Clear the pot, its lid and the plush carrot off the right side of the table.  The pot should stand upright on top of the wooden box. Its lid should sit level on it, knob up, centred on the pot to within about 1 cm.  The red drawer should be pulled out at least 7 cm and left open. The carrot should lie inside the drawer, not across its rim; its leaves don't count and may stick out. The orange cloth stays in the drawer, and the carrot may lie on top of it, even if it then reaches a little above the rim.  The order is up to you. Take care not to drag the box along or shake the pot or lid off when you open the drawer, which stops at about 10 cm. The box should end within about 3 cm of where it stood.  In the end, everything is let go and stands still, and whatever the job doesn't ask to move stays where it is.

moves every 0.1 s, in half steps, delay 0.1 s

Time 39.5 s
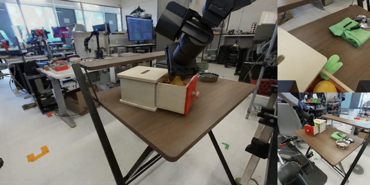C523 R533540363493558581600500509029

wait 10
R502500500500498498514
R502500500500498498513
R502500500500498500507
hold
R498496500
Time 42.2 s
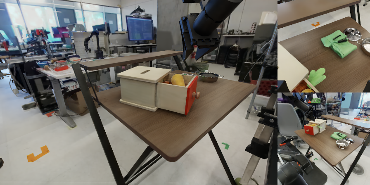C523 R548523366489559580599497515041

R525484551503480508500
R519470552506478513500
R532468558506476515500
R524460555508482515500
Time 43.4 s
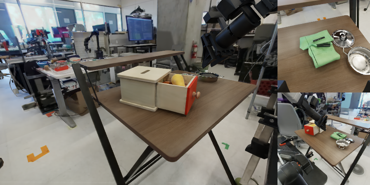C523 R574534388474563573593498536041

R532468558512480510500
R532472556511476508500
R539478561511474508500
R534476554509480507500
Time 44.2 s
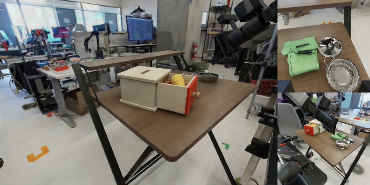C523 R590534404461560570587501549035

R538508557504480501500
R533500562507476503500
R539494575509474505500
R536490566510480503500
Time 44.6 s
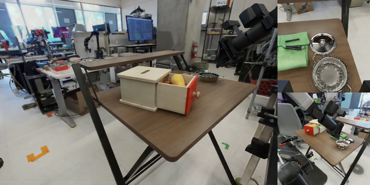C523 R599539410456561565583501555036

R537492559508482503500
R527496551506480501500
R523496551506480501500
R527498545504484501500
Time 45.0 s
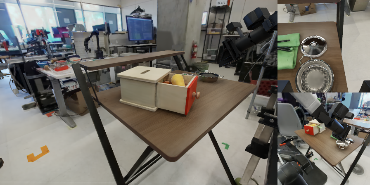C523 R606540418451559564579501561036

R527502535500488500500
R522504525498488500500
R515504520498490498500
R514504516496492499500
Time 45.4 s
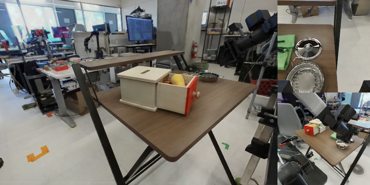C523 R609541423447557563576500565036

R515504518496492499500
R517504520496494501500
R521506519496494501500
R518506516
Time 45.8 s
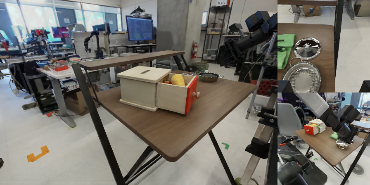C523 R611541425445557561574500567036

R514504512
R507500509
R505498507
R505498509
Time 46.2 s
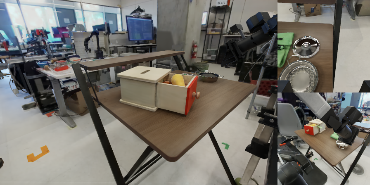C523 R612542426444557560573500568036

R505498507
R507502503
R504506499
R502506498
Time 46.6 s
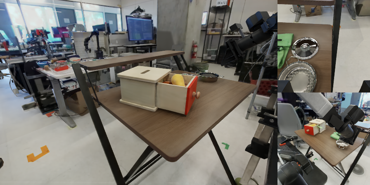C523 R613541427444557560573501568036

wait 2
R498496502
R498496502
R498496502
R498496502
R498496502
R498496502
R498496502
R498496502
R498496502
R500496502
R498496502
R498496502
R500496502
R500496502
R498496502
R480502499502498500500
R461510495502494500500
R452518507
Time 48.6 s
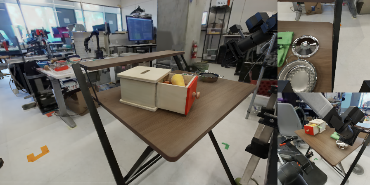C523 R613542426444558559573502568036

R444528518
R450538533
R465542537
R482530531500508498500
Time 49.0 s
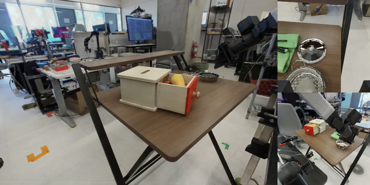C523 R604546429440558556569501572036

R491530523502508498500
R491528520502508500500
R488532518502506500500
R490534516500506500500
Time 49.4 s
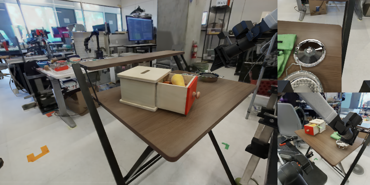C523 R602550432441558556570501572036

R493526511500506498500
R495520509502506498500
R495518509502506500500
R495520509502506500500
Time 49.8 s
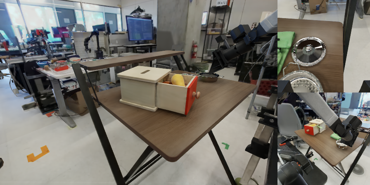C523 R601553432441558556570502572036

R495528505502506500500
R496526503
R496524503
R498520500
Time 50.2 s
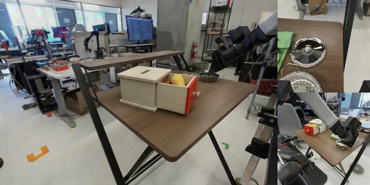C523 R601554433441557557570501572036

R500522498498506498500
R501524496497506496500
R501524496497506496500
R501524496497506496500
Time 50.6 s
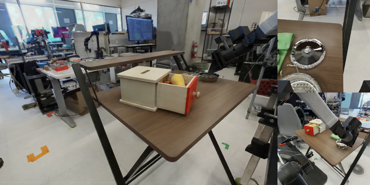C523 R600554433440556557570501572036

R501524496498506498500
R501522494496504499500
R501518494
R503512493
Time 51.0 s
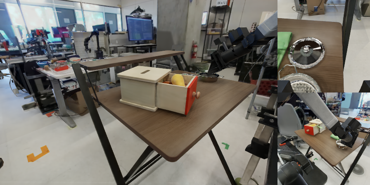C523 R600556434442557558571500571036

R503506495
R501504494
R501504496
hold
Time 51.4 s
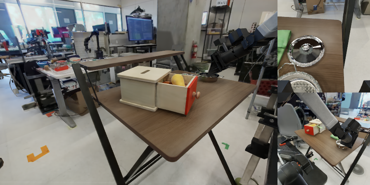C523 R601557433443558558571501570036

hold
hold
R500498500500500500463
R500498500500500500463
